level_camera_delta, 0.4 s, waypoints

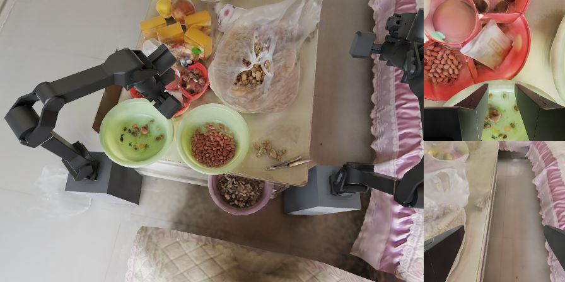R 463 638 495, 6 62 78, 100 1 -8, 86. L -153 814 395, 14 98 11, 72 -2 -69, 29. Camera 1386, 1 95 30, 100 -1 0

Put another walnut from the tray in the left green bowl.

R500500500500500500500 L553452544505500493499
